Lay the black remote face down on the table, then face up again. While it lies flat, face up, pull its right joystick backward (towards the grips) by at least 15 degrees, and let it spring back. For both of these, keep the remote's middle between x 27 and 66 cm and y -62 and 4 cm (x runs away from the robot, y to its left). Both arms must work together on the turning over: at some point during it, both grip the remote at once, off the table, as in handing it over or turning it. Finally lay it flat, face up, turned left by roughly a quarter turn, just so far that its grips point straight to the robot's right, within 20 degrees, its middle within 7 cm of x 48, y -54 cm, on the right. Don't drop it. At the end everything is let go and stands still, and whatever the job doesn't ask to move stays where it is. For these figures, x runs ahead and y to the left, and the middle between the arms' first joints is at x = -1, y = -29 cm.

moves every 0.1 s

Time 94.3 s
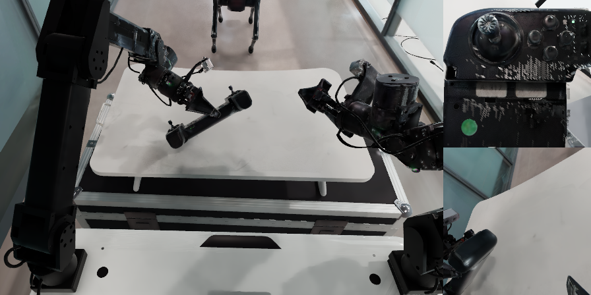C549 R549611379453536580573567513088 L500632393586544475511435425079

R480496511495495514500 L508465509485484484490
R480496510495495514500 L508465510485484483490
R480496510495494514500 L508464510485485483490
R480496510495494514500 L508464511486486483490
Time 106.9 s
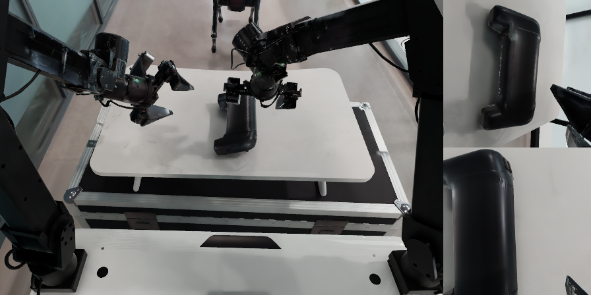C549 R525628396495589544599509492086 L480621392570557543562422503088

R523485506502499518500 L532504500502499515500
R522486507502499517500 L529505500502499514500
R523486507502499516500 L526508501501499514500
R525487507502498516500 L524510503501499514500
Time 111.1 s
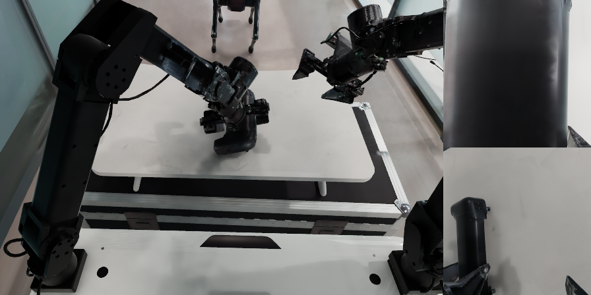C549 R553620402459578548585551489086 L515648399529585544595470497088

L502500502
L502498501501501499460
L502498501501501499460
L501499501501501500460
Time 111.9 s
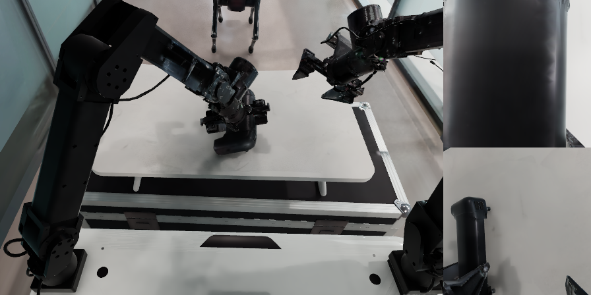C549 R553620402459578548585551489086 L515648399529584545595469496079

hold
hold
R498499501500500506500 L501491500499500499490
R495499502500501512500 L501482500499500497490
R493498503501502515500 L502475499498500490490
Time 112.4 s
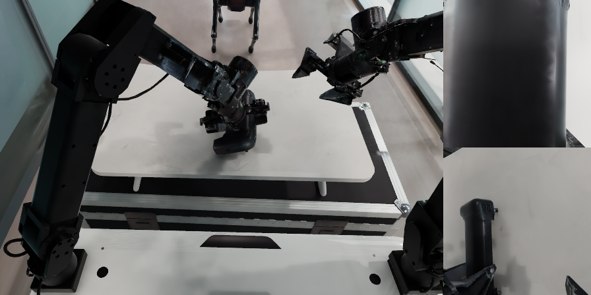C549 R552619402453574549580559489086 L515647398531585542594467496079

R492498503501502516500 L505469502498500482490
R491498504500502516500 L508467507499499478490
R491498504500502517500 L510467508499499477490
R492498504500502517500 L511468506499500476490
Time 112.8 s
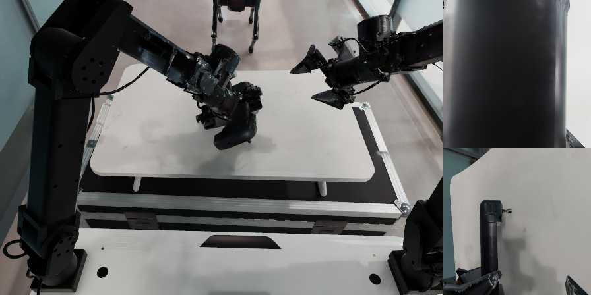C549 R549619403440562551566574487086 L515640398549578539585447500079

R491498505500501517500 L512469505499500475490
R491498506501501516500 L514468505499500475490
R490498505501502516500 L514467506499500475490
R490497506500502517500 L515466506500501474490
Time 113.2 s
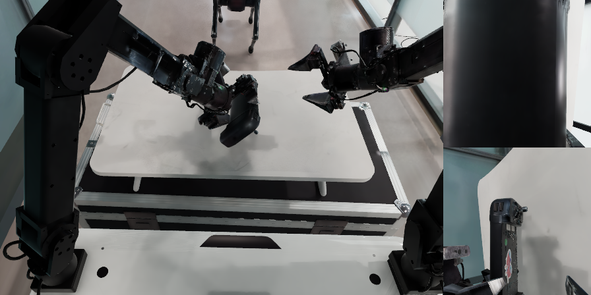C549 R546618404430548553550586487086 L518634398567564536568427505079

R490496507500502517500 L515466506500501474490
R490497507501502517500 L515466506500501474490
R490497507501502516500 L516466505500502474490
R490496507501501516500 L516468505500502474490
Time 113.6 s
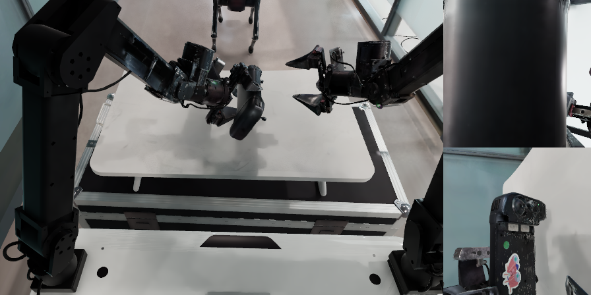C549 R542618407423533555531594486086 L521627400582545536545411509079

R489495507501501517500 L515470504499502475490
R489496507501502517500 L515471504499502475490
R488496507501502516500 L515470503500503475490
R492496505501501511500 L511474502501503482490
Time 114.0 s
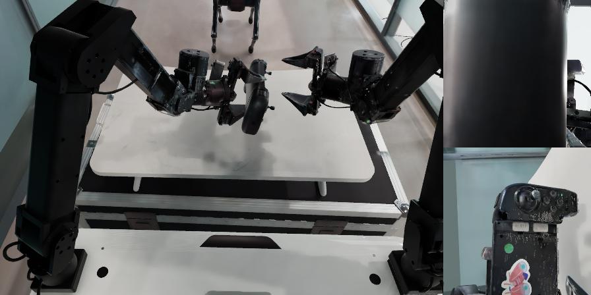C549 R538617409419517557512598487086 L525622401590524535520403514079

R496497503500501508500 L509476502502502487490
R497498503500501506500 L509478502503502489490
R496500503500501505500 L509479503503502490490
R496500503500501505500 L509478503503502490490
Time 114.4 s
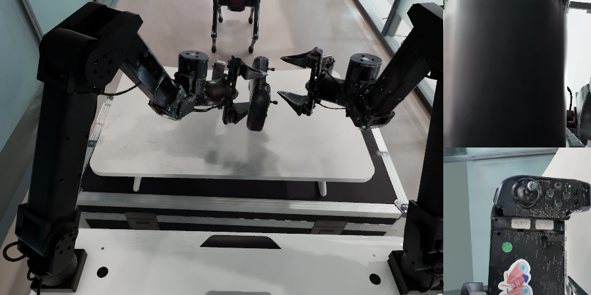C549 R537617410418511557504599487086 L527620403592516536511402516079

R497500504500501505500 L510477502504502490490
R498499504500501505500 L510478501504502491490
R498499504500501504500 L509479501504502492490
R499499503 L506481501504502494490
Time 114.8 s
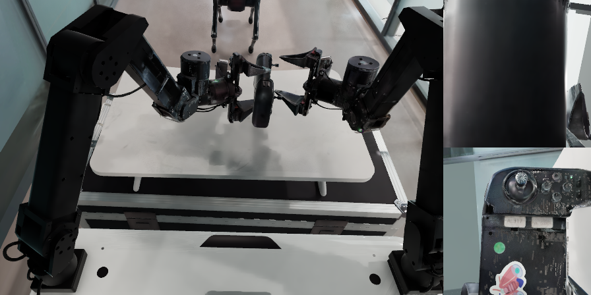C549 R535617410418507557499599487086 L529618403593511536505402517079

R500500502 L504483501504502495490
R501501502 L503485500504502496490
R501502502 L503485500505502496490
R501502502 L503485501505501496490
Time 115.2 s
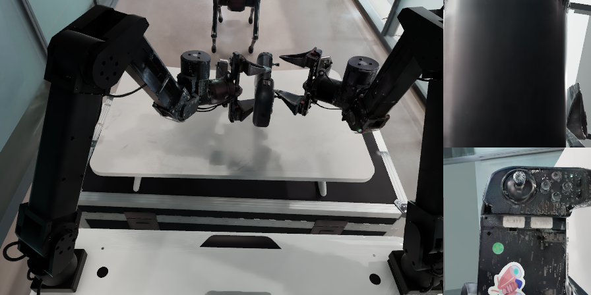C549 R535617410418506557498599487086 L529618403593510535504402517079

L503485501505501496490
L502488501504501497490
L502493500
L501497499
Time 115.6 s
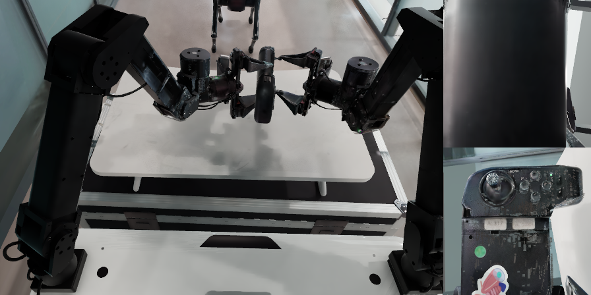C549 R536617411418506557498599487086 L530615403594506535501401513079

L500498500
hold
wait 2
R495500504501501499500
R491500507
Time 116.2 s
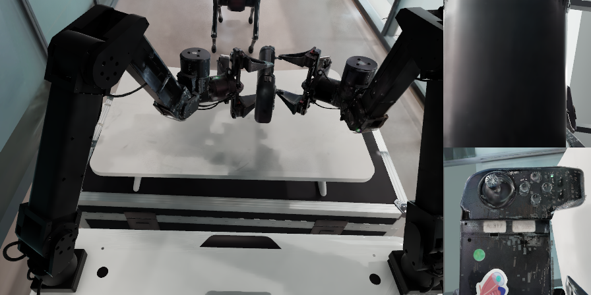C549 R534616412419505558498599488086 L530615403594506535501401513079

R488501507501501499500
R489503506
R493503504
R495502503
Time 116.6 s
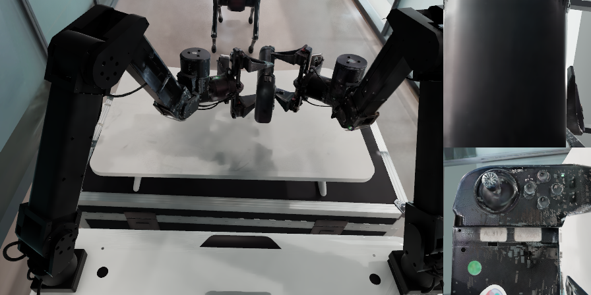C549 R531616414419505558498599489086 L530615403594506535501401513079

R495502503
R493503503
R495503502
R495503502
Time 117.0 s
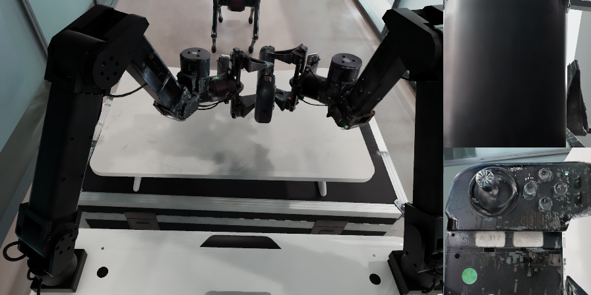C549 R528617415419505559498599489086 L530614403594506535501401513079

R494502502
R494502502
R497502501
R500503501
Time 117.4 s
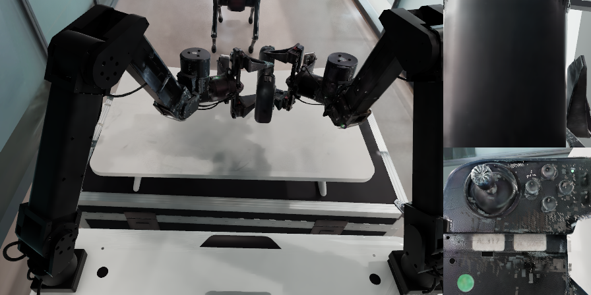C549 R527617415419505559498599489086 L530614403594506535501401513079

R500502500499501499460
R500502500499501499460
R500502500500500499460
R501502500500500499460
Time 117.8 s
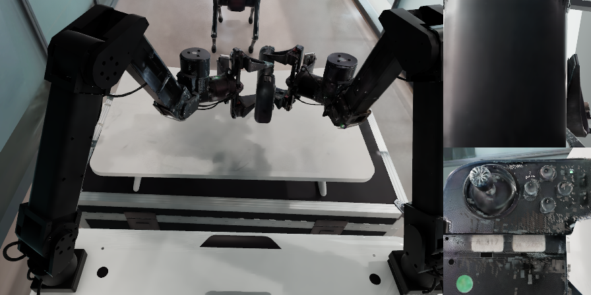C549 R527617415419505559498599489079 L530615403594506534501401513079

R500502500500500499460
hold
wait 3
L501500500500500500514
L501500500500500500509
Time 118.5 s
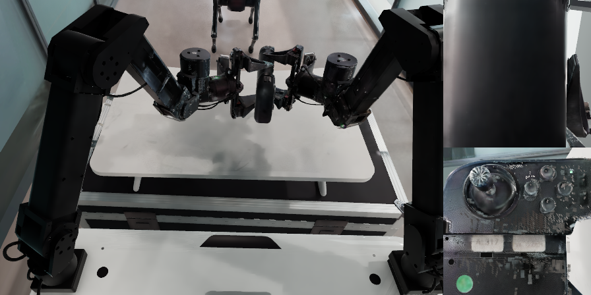C549 R526617415419506559499599488079 L530615403594506535501401513083

L501499500500500500507
R501497500
R501497500
R501497500
R501497500 L488499496
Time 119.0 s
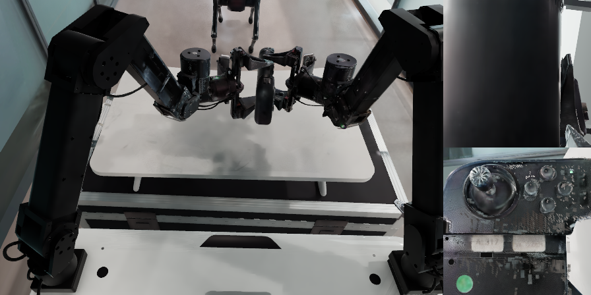C549 R526618415419507558500599488079 L530615403594506535501401513088

R500498500 L476499492
R514499502500500495490 L467498487
R530500506500502489490 L462498488
R532503505500501488490 L467499490
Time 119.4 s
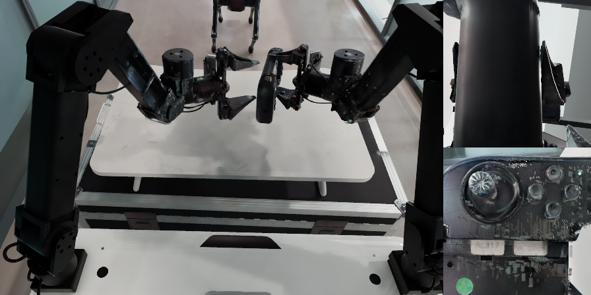C549 R533619416421515560508599486079 L521612400594503534500401511088

R500500500500500500490 L500500500500500500500
R500500500500500500490 L500500500500500500500
R499494499 L503510497497500502500
R505494502 L495517496494500503500
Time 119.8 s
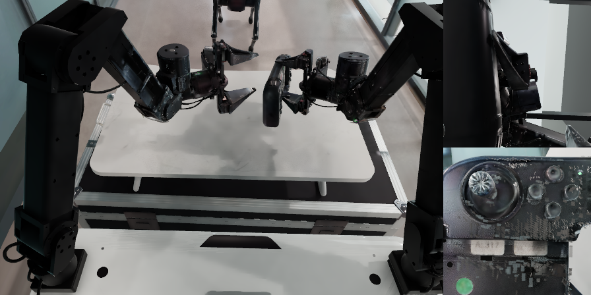C549 R537623417424520562511598481079 L521606400594498534496400505088

R499489501503498501490 L496517499494499503500
R492487497504496502490 L498517497494500503500
R492486498504496502490 L498517498494500503500
R493485498504496502490 L498517498494500503500
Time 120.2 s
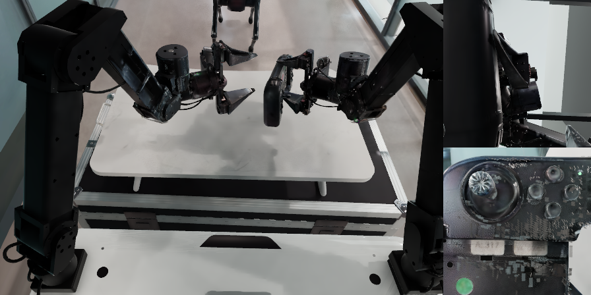C549 R537623417424520562511598482079 L520607399594499534497400505088

R495488499504497502490 L499515499494500503500
R497492500503498502490 L499511499496500502500
R498496500 L499507500
L499504500
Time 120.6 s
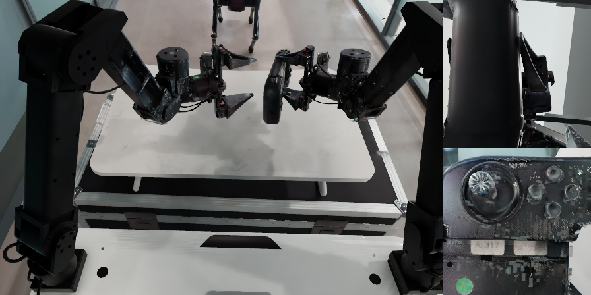C549 R536620417422517561510598485079 L520610399594502535499400509088

hold
hold
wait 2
R509502500499498492490
R518503501498497484490
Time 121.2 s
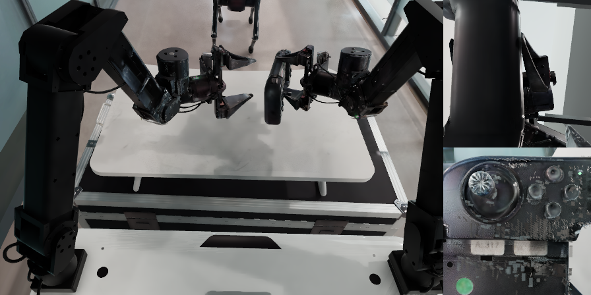C549 R537620417422521559515598485079 L520610399594502535499400509088

R525505501497496479490
R525507501497495478490
R522512499496494478490
R521513498495494478490
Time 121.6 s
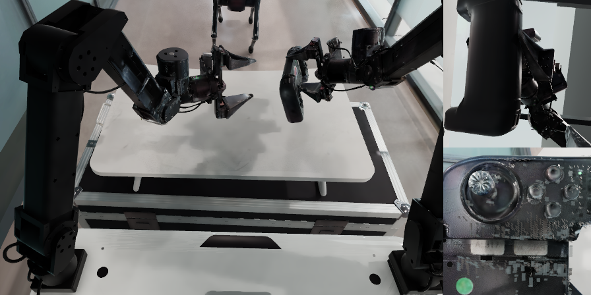C549 R546621419428542555541590484079 L520610399594502534499400509088

R522513499496494478490
R523512500496494478490
R522513501496494478490
R520516500495494479490
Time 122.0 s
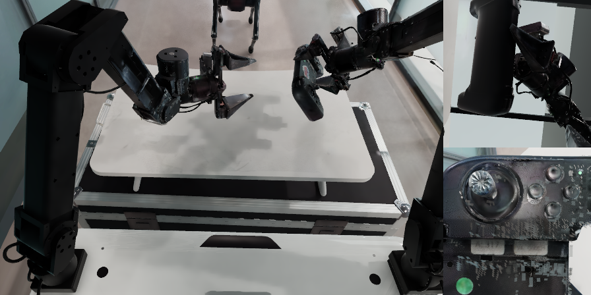C549 R555623422439562550565575487079 L520610399594502534499400509088

R519521499494494479490
R519521499493494479490
R519520499494494479490
R518521499494494479490
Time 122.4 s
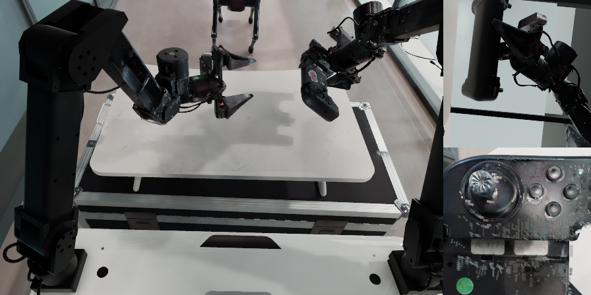C549 R562628425455577544583555489079 L520610399594502534499400509088

R515522498494494479490
R514523498494494478490
R514524497494495478490
R514525497494495478490
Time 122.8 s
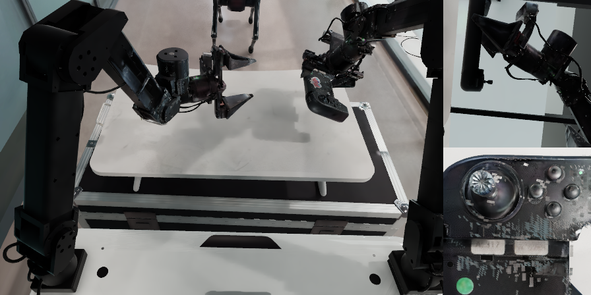C549 R566635427474588540595530493079 L520610399594502534499400509088

R512525496494495479490
R510522495494496482490
R509518494494497485490
R508515494495498487490
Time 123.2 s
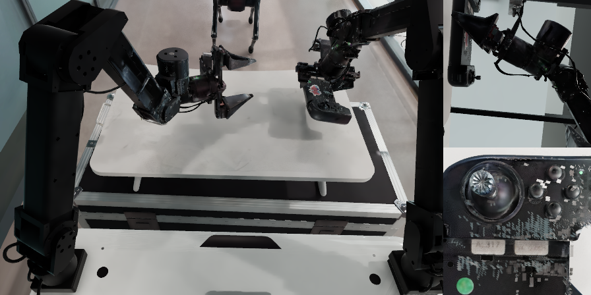C549 R568642428490593536599512498079 L520610399594502534499400509088

R507513493495498489490
R506512493495498490490
R506512492496498491490
R507512492496499490490
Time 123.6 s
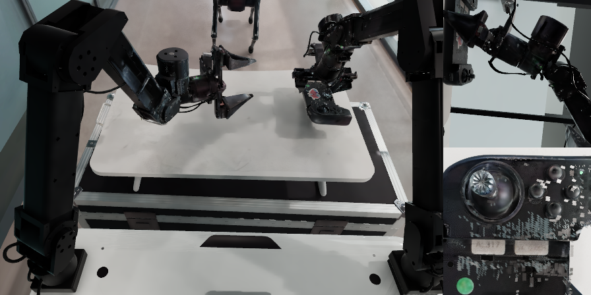C549 R568645428497593535600503500079 L520610399594502534499400509088

R507512493496499490490
R507510493496499492490
R507505493496500495490
R507502494497500496490
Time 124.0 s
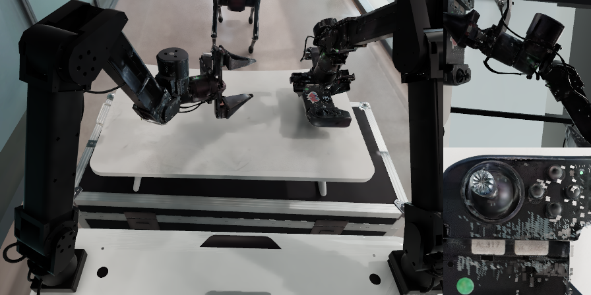C549 R568647428501594535600499501079 L520610399594502534499400509088

R507502494497500496490
R507503493496500496490
R507503493496501496490
R506503494497501497490
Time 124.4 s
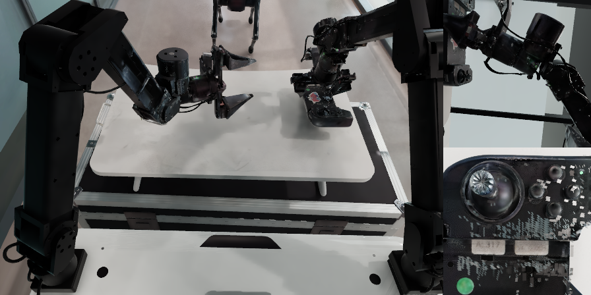C549 R569647427503594533600496501079 L520610399594502534499400509088

R504502496
R502502497
R501502497
R501501498
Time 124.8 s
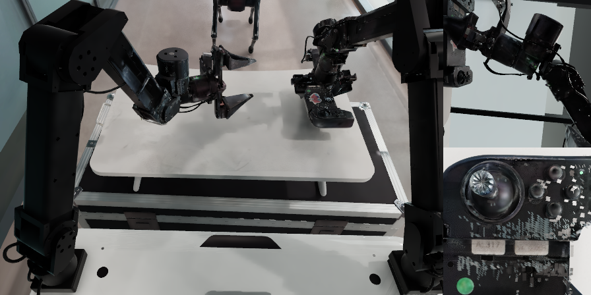C549 R570647427504595532600495501079 L520610399594502534499400509088

hold
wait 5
R499505500
R499509500
R500510501
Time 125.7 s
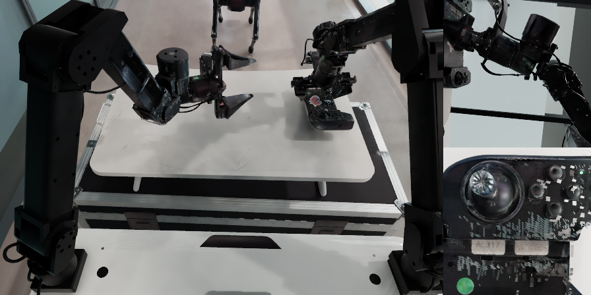C549 R570649426504595531600495501079 L520610399594502534499400509088

R500509502
R499505503
R499505502
R500507502
